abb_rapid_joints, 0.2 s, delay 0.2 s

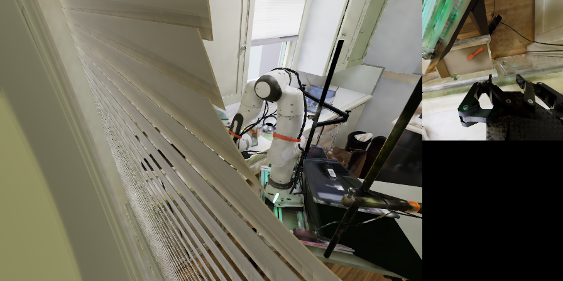R joints -31 7 5 -166 12 171 13, 285 -150 5, -4 5 -100, 78 62 0, 69. Camera 178 866 938, 20 -81 -56, -97 -24 0
MoveAbsJ [-30.7,6.8,4.8,-165.6,12.2,170.7,13.1], vmax, fine, tool0;
g_MoveTo 69.4;

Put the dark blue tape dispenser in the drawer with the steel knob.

MoveAbsJ [-31.0,-0.3,4.3,-159.5,3.7,164.1,8.7], vmax, fine, tool0;
g_MoveTo 70.0;
